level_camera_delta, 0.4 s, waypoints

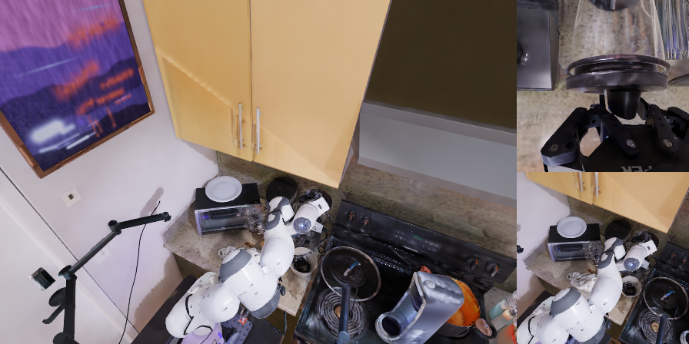R 302 992 938, 38 41 83, -91 0 41, 44. Camera 1354, 0 66 75, 100 0 0

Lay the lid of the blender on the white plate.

R501498501501501500457
